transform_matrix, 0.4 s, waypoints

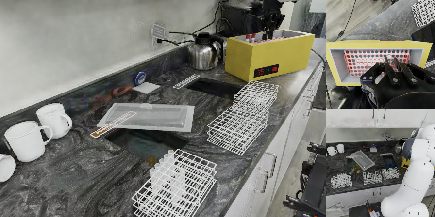R 545 -339 176, -1 0 -100, 37 93 -1, 27. Camera 105 671 414, 66 -57 -49, -68 -73 -7
matrix: -0.928 0.372 -0.014 0.545 0.372 0.928 -0.004 -0.339 0.012 -0.009 -1.000 0.176; gripper: 0.027

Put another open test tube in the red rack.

matrix: -0.996 0.084 -0.001 0.523 0.084 0.996 0.001 -0.235 0.001 0.000 -1.000 0.237
